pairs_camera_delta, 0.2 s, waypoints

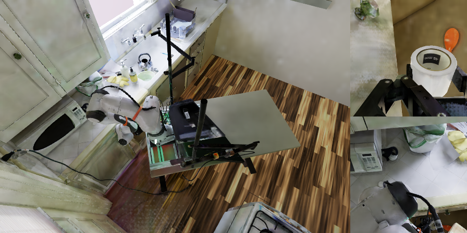R -371 93 1710, 14 -33 93, 64 75 17, 57. Camera 1294, 0 -53 -85

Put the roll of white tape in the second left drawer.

position x=+13 y=+7 z=+69 rotation rx=-0.5 ry=+0.2 rz=+0.8 grip=-41
